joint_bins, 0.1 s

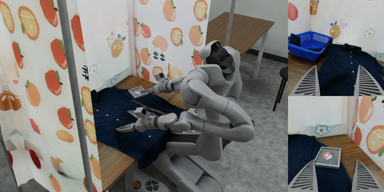R joints -90 -9 -20 -141 33 -50 -59, 501 -185 75, 82 -23 -52, -27 -96 0, 119. L joints 142 -17 -11 -167 -17 30 -10, 347 275 160, 92 4 -39, 15 -95 28, 119. Camera -527 1276 1236, 49 -67 -56, -81 -59 0

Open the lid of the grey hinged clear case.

128 132 122 137 118 138 127 253 128 128 128 128 128 128 128 253
